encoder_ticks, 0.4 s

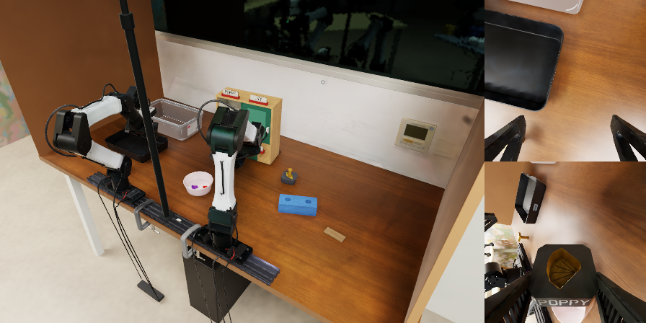R joints 16 98 56 -25 -53 4, 297 -22 123, -1 83 -55, 40 -50 -77, 60. L joints 16 49 42 -53 0 0, 211 305 162, 48 13 -87, 26 -97 0, 81. Camera -598 -742 901, 67 47 -57, 57 -82 -1
2234,3168,2685,1759,1444,2097,60,2232,2601,2520,1449,2043,2043,81

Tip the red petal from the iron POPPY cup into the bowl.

2191,3122,2565,1947,1442,1892,19,2232,2601,2520,1449,2043,2043,81
